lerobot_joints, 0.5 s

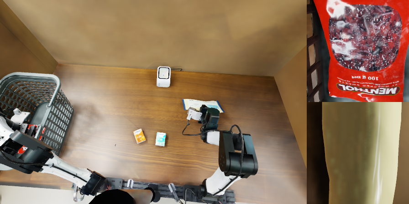R joints -1 107 37 41 1 -91, 452 -267 60, 87 -3 -49, 49 -1 87, 23. L joints 64 122 110 -68 -5 60, 183 668 128, 0 19 -98, 6 -98 -19, 106. Camera 16 -3 900, 47 4 -88, 8 -100 0
{"right_j1.pos": -1.3, "right_j2.pos": 107.2, "right_j3.pos": 37.2, "right_j4.pos": 41.0, "right_j5.pos": 0.6, "right_j6.pos": -91.1, "right_grip.pos": 21, "left_j1.pos": 63.9, "left_j2.pos": 122.1, "left_j3.pos": 110.2, "left_j4.pos": -68.3, "left_j5.pos": -5.3, "left_j6.pos": 60.3, "left_grip.pos": 99}

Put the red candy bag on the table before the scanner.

{"right_j1.pos": -1.3, "right_j2.pos": 107.2, "right_j3.pos": 37.2, "right_j4.pos": 41.0, "right_j5.pos": 0.6, "right_j6.pos": -91.1, "right_grip.pos": 0, "left_j1.pos": 64.6, "left_j2.pos": 122.5, "left_j3.pos": 108.7, "left_j4.pos": -66.9, "left_j5.pos": -6.4, "left_j6.pos": 59.6, "left_grip.pos": 100}
